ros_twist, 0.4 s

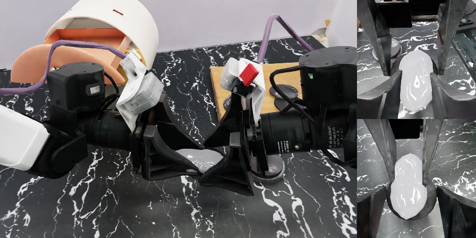R 200 -48 114, 25 92 -29, 96 -27 -1, 69. L 202 -25 116, -25 -96 -10, -97 25 0, 36. Camera -49 4 433, 73 -3 -68, -10 -99 -6

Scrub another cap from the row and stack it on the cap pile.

right_twist: {linear: {x: 0.001, y: 0.000, z: 0.000}, angular: {x: 0.00, y: 0.00, z: 0.00}}
right_gripper: {position: 0.055}
left_twist: {linear: {x: 0.000, y: -0.001, z: 0.001}, angular: {x: 0.00, y: 0.01, z: -0.01}}
left_gripper: {position: 0.024}
